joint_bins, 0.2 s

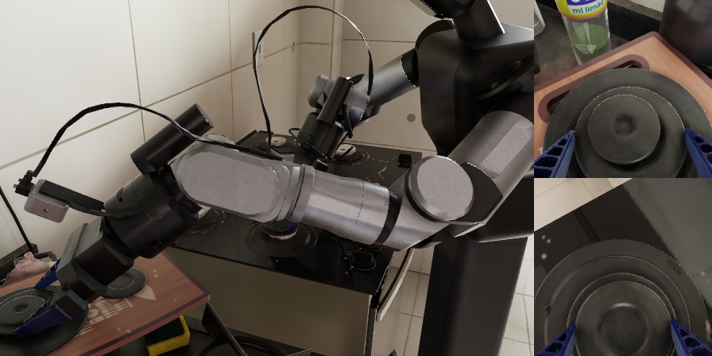R joints -56 -36 49 -124 -40 86 -48, 380 13 27, 46 37 -81, 64 -77 0, 69. L joints -57 51 -8 -58 36 54 76, 679 458 147, 82 18 -54, 21 -98 0, 83. Camera 372 920 521, 4 -91 -40, -100 -4 -1

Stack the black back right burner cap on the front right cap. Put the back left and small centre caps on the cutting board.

128 128 128 128 128 128 128 142 127 128 128 129 128 128 129 173
